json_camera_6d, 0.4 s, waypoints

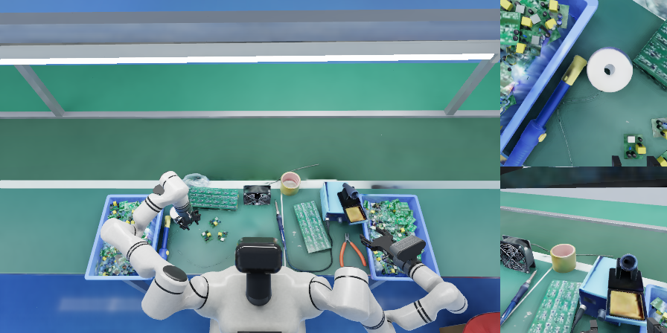R 436 245 1113, -32 -34 89, 92 -35 19, 62. L -229 227 1210, 2 53 85, 83 -49 28, 33. Camera 1279, -1 -53 -85
{"right": {"position": [0.436, 0.245, 1.113], "rotation": [-0.245, -0.874, -0.420, 0.916, -0.351, 0.194], "gripper": 0.062}, "left": {"position": [-0.229, 0.227, 1.210], "rotation": [-0.563, -0.695, 0.447, 0.826, -0.487, 0.284], "gripper": 0.033}}

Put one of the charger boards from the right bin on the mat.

{"right": {"position": [0.436, 0.245, 1.113], "rotation": [-0.245, -0.874, -0.420, 0.916, -0.351, 0.194], "gripper": 0.062}, "left": {"position": [-0.237, 0.224, 1.203], "rotation": [-0.566, -0.696, 0.441, 0.824, -0.486, 0.290], "gripper": 0.034}}
